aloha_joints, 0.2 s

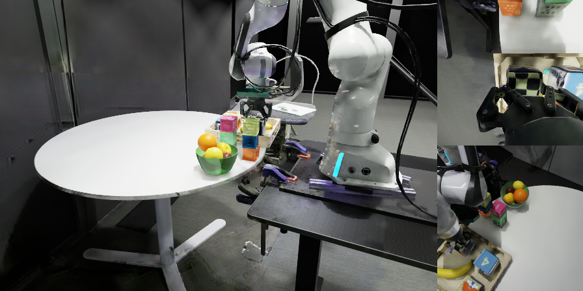R joints -13 31 -23 -127 24 152 29, 416 -343 78, -2 -1 -100, 99 12 -2, 76. Camera -56 918 511, 43 -82 -37, -89 -46 0
[-0.229, 0.537, -0.410, -2.216, 0.416, 2.658, 0.501, 0.86]

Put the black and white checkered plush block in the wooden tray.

[-0.263, 0.576, -0.371, -2.195, 0.454, 2.685, 0.468, 0.42]
